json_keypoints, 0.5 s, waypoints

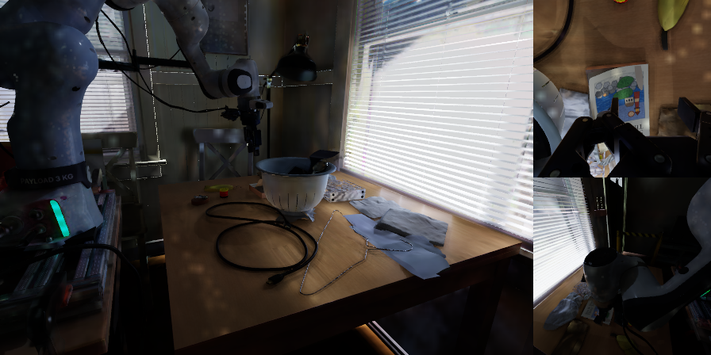R 578 346 161, 8 -1 -100, 7 100 -1, 71. Camera 154 -671 373, 41 87 -28, 90 -43 1
{"arm": {"points": [568.5, 346.9, 280.4, 575.0, 300.4, 161.0, 581.0, 390.8, 160.5]}}

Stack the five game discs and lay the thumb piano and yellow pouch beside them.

{"done": true}
